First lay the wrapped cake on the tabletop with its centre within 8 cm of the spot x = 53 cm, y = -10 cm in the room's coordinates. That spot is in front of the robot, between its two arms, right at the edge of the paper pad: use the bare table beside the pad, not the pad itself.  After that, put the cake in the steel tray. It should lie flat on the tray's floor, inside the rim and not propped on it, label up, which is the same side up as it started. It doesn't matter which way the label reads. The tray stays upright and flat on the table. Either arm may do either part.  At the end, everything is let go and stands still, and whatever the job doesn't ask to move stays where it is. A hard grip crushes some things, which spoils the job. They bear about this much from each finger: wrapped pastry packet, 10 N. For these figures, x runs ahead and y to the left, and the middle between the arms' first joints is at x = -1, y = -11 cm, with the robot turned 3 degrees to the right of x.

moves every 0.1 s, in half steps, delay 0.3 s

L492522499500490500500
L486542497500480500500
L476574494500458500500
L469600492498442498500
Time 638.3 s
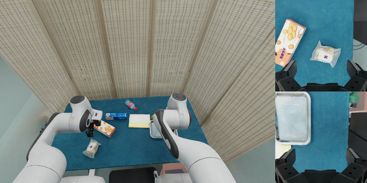C546 R549701356498600500502500400085e552616238 L422700353499600501502501400085e428617233

L465618489498430498500
L467624489496424498500
L469624490496420498500
L469622490496420498500
L469620492498418498500
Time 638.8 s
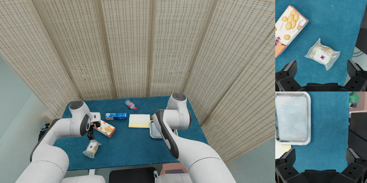C546 R549701356498600500502500400085e552616238 L417712352499600502530503405085e430616236

L469620492498418498500
L471620490496418498500
L471622490496420498500
L469622490496420496500
L469624492496420496500
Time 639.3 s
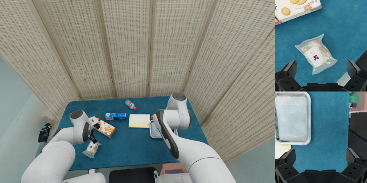C546 R549701356498600500502500400085e552616238 L410732351499600502572502430085e433612248

L469622492496434496500
L471622492496450496500
L477604492496470496500
L483586493494482498500
L490558497496490498500
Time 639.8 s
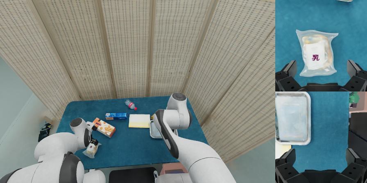C546 R549701356498600500502500400085e552616238 L403751349499600502595502469085e430608268

L496534502496494500500
L500518506
L500512506
L500510506
L500510502
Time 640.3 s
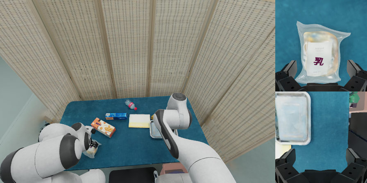C546 R549701356498600500502500400085e552616238 L400762347500600501598500479085e423609283

L500510502
L502508502
L500506502
hold
hold
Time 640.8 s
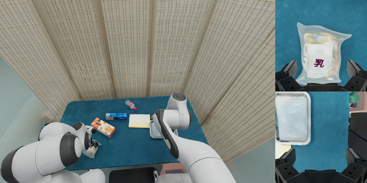C546 R549701356498600500502500400085e552616238 L400763348500600500598500479085e423609284

hold
hold
hold
L500510500
L498522502
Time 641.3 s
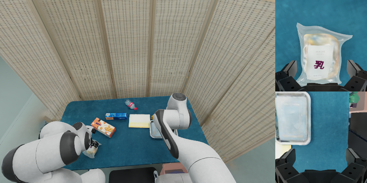C546 R549701356498600500502500400085e552616238 L400764348500600500598500480085e422610286

L498536502
L500546498
L500548498
L500546498
L498538498
L496532498
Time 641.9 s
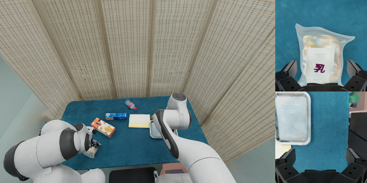C546 R549701356498600500502500400085e552616238 L400767348499600500598501479085e419611290

L494520500
L496512500
L496506502
hold
hold
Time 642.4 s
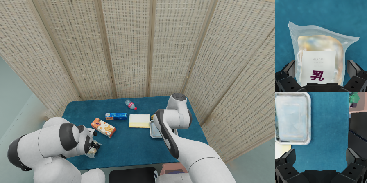C546 R549701356498600500502500400085e552616238 L401773348500600500598500479085e415614297

hold
hold
hold
hold
hold
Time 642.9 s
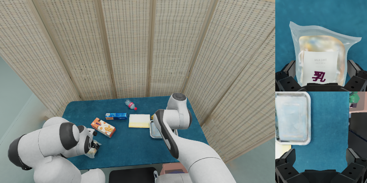C546 R549701356498600500502500400085e552616238 L400774348500600500598500480085e415614298

hold
hold
hold
L500500500500502500483
L500502500500502500483
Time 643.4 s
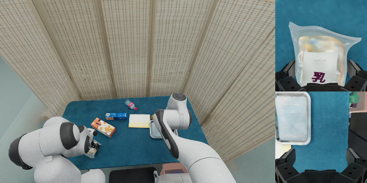C546 R549701356498600500502500400085e552616238 L400774348500600500598500479085e415614298

L500502500500500500488
hold
hold
hold
L502486500
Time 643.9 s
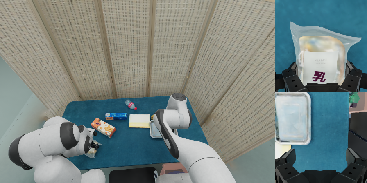C546 R549701356498600500502500400085e552616238 L400774348500600500598500479068e415614298

L502472500
L516444501500506500500
L532418504500512500500
L556412506500538500500
L576416506500560500500
L592438503500578500500
L602458498500586500500
L603474494498590500500
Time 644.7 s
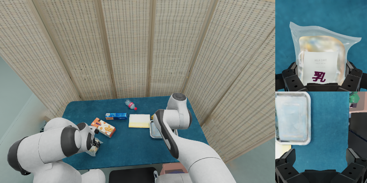C546 R549701356498600500502500400085e552616238 L405767351500600500596500471068e420612292

L601482494498590500500
L599484495498590500500
L596484499498590500500
L596484505498592500500
L595484511498592500500
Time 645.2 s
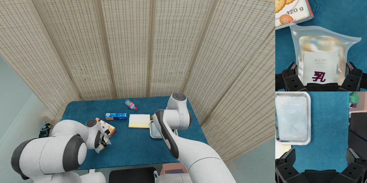C546 R549701356498600500502500400085e552616238 L424762355499600501568501426068e427610286

L593486519496592500500
L592488525496592500500
L585492539494594500500
L580496550494594502500
L569498565494594502500
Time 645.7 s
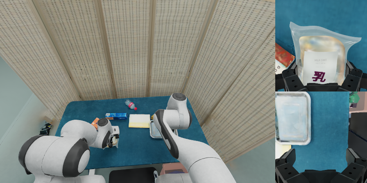C546 R549701356498600500502500400085e552616238 L443761357500600502518502402068e431610286

L560500577494594502500
L548500586494594502500
L537500593494594502500
L531504599494594502500
L524506602494594502500
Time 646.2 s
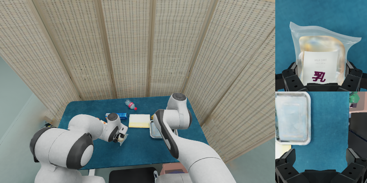C546 R549701356498600500502500400085e552616238 L457760368500600503462503408068e432612294

L519522600494574502500
L515536595494554502500
L509546567494532502500
L505548542494520500500
L498532522494512500500
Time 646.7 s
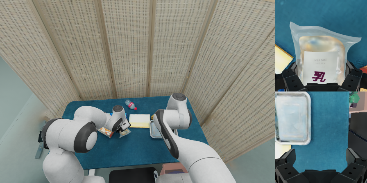C546 R549701356498600500502500400085e552616238 L463762385500600503421502439068e431618308

L499512514496510500500
L499494512500508500500
L497484512500508502500
L497482510502508502500
L497482508500506502500
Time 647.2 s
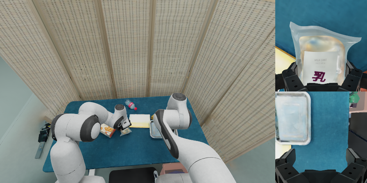C546 R549701356498600500502500400085e552616238 L464770391500600499416500446068e430625319

L496484504
L496486500
L496488496
L496490494
L498492494
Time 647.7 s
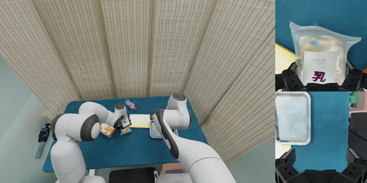C546 R549701356498600500502500400085e552616238 L464770393500600500415500448068e430625319

L500496494
L502498494
L502500494
L502502494
L502502494
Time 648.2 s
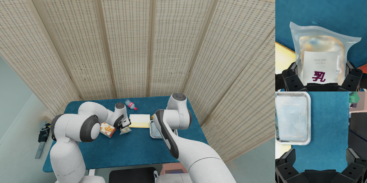C546 R549701356498600500502500400085e552616238 L464768393499600500414499449068e430624318

L502502494
L502500496
hold
hold
hold
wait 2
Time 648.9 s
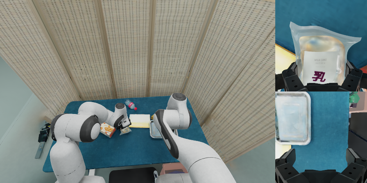C546 R549701356498600500502500400085e552616238 L464768392499600499414499448068e430624318

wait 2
L502508504
L506516506
L505524508
L507532511
L507536513
L507538515
L507536517
L505532518
L504528520504502500516
L502524520504502500516
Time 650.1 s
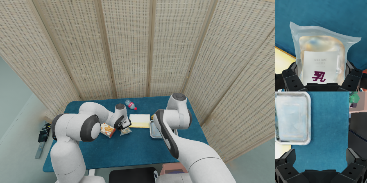C546 R549701356498600500502500400085e552616238 L464770391500600498414499448068e430625319

R483510507500504500500 L502522520504502500512
R467522514500506500500 L500522520
R438540527500518500500 L501504518
R411558537500528500500 L501486518
R386578548498538500500 L501452516
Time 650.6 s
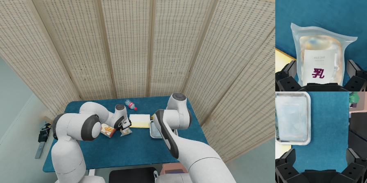C546 R548701356498600500502500400085e552616239 L465772391501600499414500448084e430625320

R374592553496546500500 L499420514
R365598556496552500500 L482382501
R363598560496554502500 L465356489
R361596566496556502500 L422360472
R358592569496556504500 L387378453
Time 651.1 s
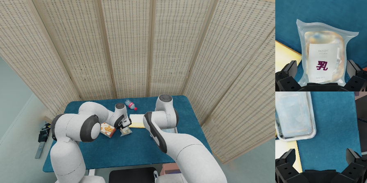C546 R532711363499600502482502402085e549612249 L465766394501600501414501449084e430623317

R356594571496558504500 L358406435
R356594573496558504500 L347428426
R360596576496556502500 L343440422
R364598578496556502500 L345442424
R366604578496556502500 L351442427
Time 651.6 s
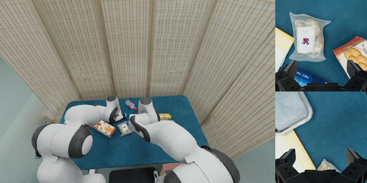C546 R507726372500600502450502413085e544609272 L450744392501600501414502449084e429613298

R364610576496556502500 L357440429
R368616572496550502500 L374446436
R373620567496544502500 L390452442
R393616560496528502500 L419464452
R414608556498516502500 L441472459
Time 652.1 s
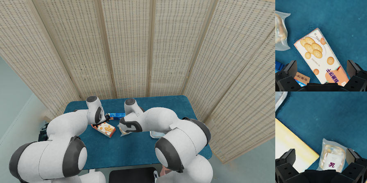C546 R484742382501600502424502436085e539614300 L421734382500600501414500449084e428609282

R438588547500508500500 L468484472
R455568541 L486492479
R472544530e466536531 L497498484
R482524523e475522516 L501500486
R489514517 L501500488
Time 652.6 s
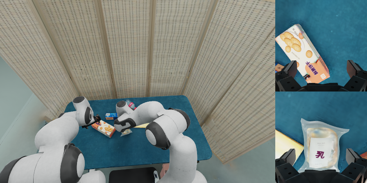C546 R467759389500600499415499447085e532626320 L407728376500600501414500449084e429608273

R491508511 L501498490
R493508510 L498496494
R495508508 L498498496
R496508506
R496508504
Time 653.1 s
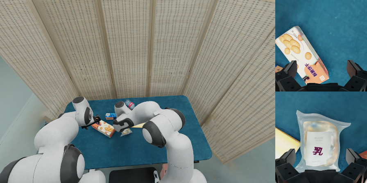C546 R465763391500600500415500447085e529629323 L407728375500600500414500449084e429608273

R496506502
R498502502
hold
hold
hold
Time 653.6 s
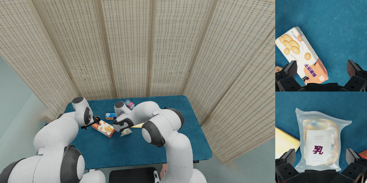C546 R464764392500600500415500448085e528630324 L407728374500600500414500449084e429608272

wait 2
R502512496
R502524494
R505536492
R505546490
R507548492
R507546492e475516506
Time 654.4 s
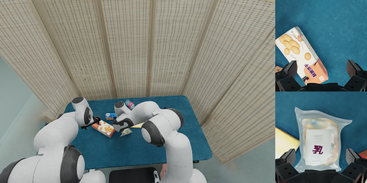C546 R464765392500600500414500448085e528631325 L407728374500600500414500449084e429608272

R506536494e474512500
R504528494
R501514492
R500506494
R502502496
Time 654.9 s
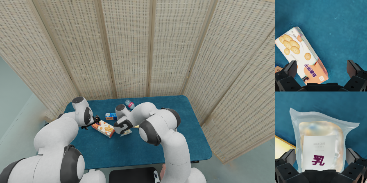C546 R465773392501600500414500449085e525634327 L407728374500600500414500449084e429608272

R504500496
R504500496
R502500494
R502500494
R502500494
R502500494
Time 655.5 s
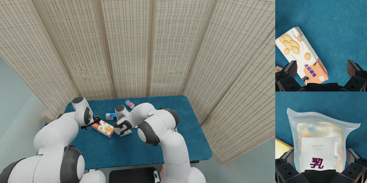C546 R465774392501600500414501449085e524635327 L407728374500600500414500449084e429608272

R502500496
R502498496
hold
hold
R502496500
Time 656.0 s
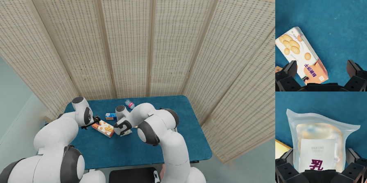C546 R465774391500600500415500448085e524635327 L407728374500600500414500449084e429608272

R502496500
R502496500
R502496500
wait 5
R500502500498500500484
R500502500498500500484
R500502500500500500487
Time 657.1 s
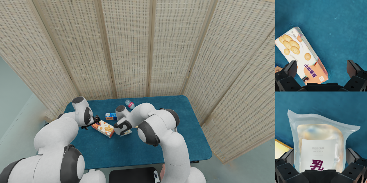C546 R465774391500600500415500448085e524634326 L407728374500600500414500449084e429608272

hold
R500504498
R500504500
R500490500
R500474500
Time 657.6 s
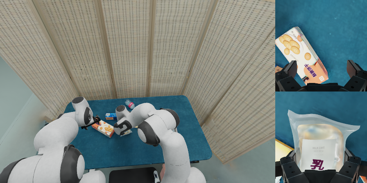C546 R465774391500600500415500448068e524634326 L407728374500600500414500449084e429608272

R506444500
R512412499e518452451
R554396498498488500500e539434437
R595390495498476498500
R641416495498458498500
R671446491498446498500
R683472488498438498500
R682486486498434498500
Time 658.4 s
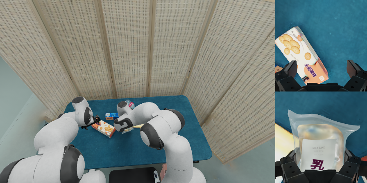C546 R471761393499600501419500442068e528627320 L407728374500600500414500449084e429608272

R671488489500432502500
R663486490502430504500
R659484494504430504500
R661484496504430502500
R659484498504430502500
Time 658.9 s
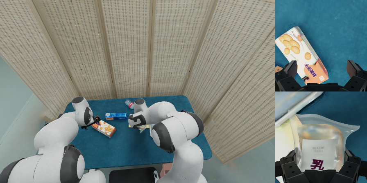C546 R506758393501600498447499415068e541619313 L407728374500600500414500449084e429608272

R658486500504428502500
R656494502504432502500
R652504504504438502500
R618532503504456502500
R584556504504472502500
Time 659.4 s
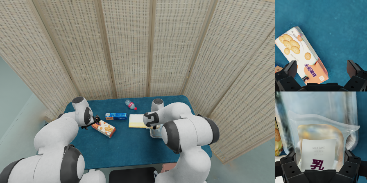C546 R538757392501600498489498401068e551616309 L407728374500600500414500449084e429608272

R540564507502486502500
R511566511502492500500
R499548514502494500500
R499528518502494498500
R501512518
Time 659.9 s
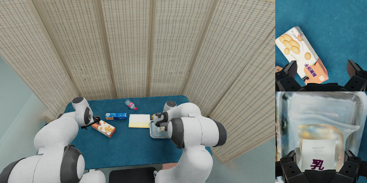C546 R558763391500600499511499401068e557617311 L407728374500600500414500449084e429608272

R502502522
R504500522
R504500522
R503502518
R501504514
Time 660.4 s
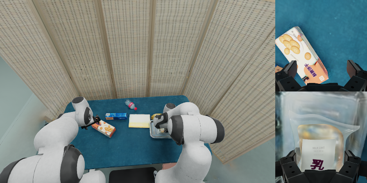C546 R558768390499600498513498401068e558620314 L407728374500600500414500449084e429608272

R501506508
R500506504
hold
hold
hold
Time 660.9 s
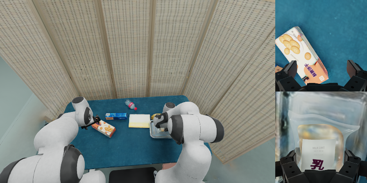C546 R558767393500600500515500401068e558620315 L407728374500600500414500449084e429608272

hold
R500496498
R500496498
R500496498
R500496498
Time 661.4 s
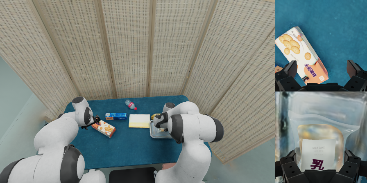C546 R558768393500600500514500401068e558621316 L407728374500600500414500449084e429608272

R500496498
R500496498
R500496498
R500496498
R500496498
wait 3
R500500496
R498500496
R498500496
R500512498
R502522500
R502530502
R502538504
R502538506
R499536508
R499530510502502500516
R499524512502502500516
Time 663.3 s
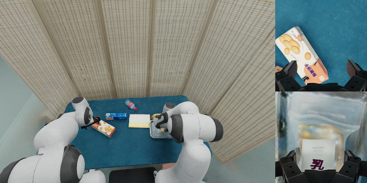C546 R558769393500600499514499401068e558621317 L407728374500600500414500449084e429608272

R501518512502502500513
R501516512
R501498510
R501482510
R501448510
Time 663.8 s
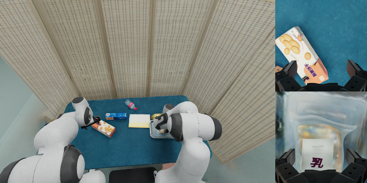C546 R558772392500600499514499401085e559622318 L407728374500600500414500449084e429608272

R499414508
R500390502
R496376496
R495390492
R495412488496498506500
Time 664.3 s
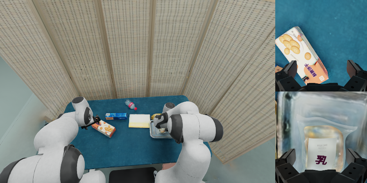C546 R559766394502600501513501401085e558620315 L407728374500600500414500449084e429608272

R495448486496498506500
R495476486496498506500
R495494486494498506500
R493502483494498506500
R493502485494498506500
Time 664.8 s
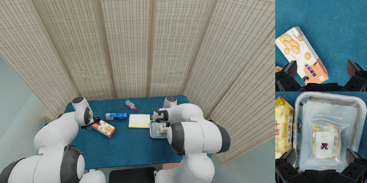C546 R559749396503600502513502401085e555614303 L407728374500600500414500449084e429608272

R493502487496498506500
R495500490496498506500
R498500494
R500498496
hold
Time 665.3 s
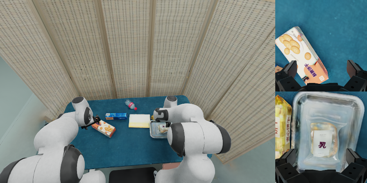C546 R558749394501600501513500401085e555614302 L407728374500600500414500449084e429608272

hold
hold
hold
hold
hold
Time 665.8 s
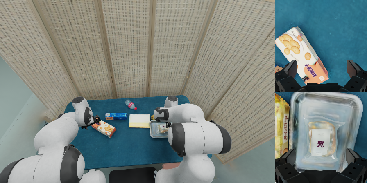C546 R558749394500600499514499401085e555614302 L407728374500600500414500449084e429608272

hold
hold
hold
hold
hold
hold
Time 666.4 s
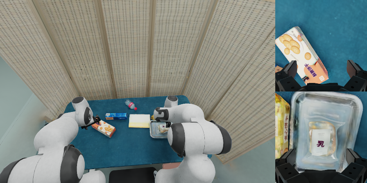C546 R558749394500600500514500401085e555613302 L407728374500600500414500449084e429608272

hold
hold
hold
hold
hold
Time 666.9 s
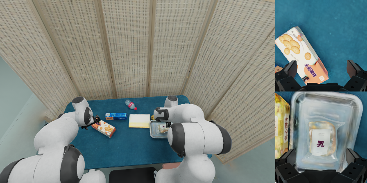C546 R558749394500600500514500401085e555613302 L407728374500600500414500449084e429608272

hold
hold
